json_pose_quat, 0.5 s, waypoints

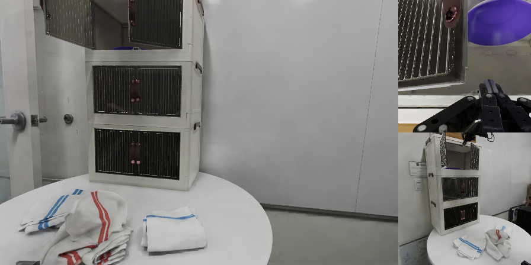R 779 43 779, 81 -2 -58, 4 100 1, 0. Camera 47 -354 347, 98 16 -12, 16 -99 3
{"arm": {"position": [0.779, 0.043, 0.779], "rotation": [0.458, 0.020, 0.889, -0.003], "gripper": 0.000}}

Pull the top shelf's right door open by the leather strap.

{"arm": {"position": [0.740, -0.011, 0.766], "rotation": [0.445, 0.015, 0.896, -0.007]}}
